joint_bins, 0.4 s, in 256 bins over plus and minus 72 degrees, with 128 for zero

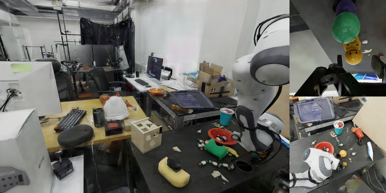R joints 21 72 -37 -130 22 175 100, 303 -339 61, -31 -55 -77, 85 -52 2, 51. Camera 250 598 603, 71 -61 -35, -65 -76 1

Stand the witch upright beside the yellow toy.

115 105 134 137 128 117 110 154
